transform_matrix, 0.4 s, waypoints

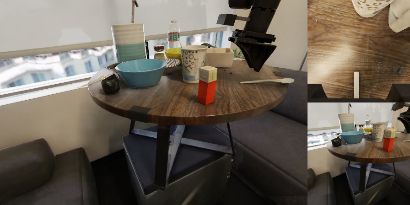R 407 -20 56, 14 12 -98, 72 -70 1, 38. Camera 207 493 189, 74 -48 -47, -57 -82 -6
matrix: 0.684 0.716 0.138 0.407 0.705 -0.698 0.123 -0.020 0.185 0.013 -0.983 0.056; gripper: 0.038

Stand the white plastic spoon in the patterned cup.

matrix: 0.702 0.703 0.114 0.405 0.692 -0.711 0.123 -0.019 0.168 -0.007 -0.986 0.024; gripper: 0.039
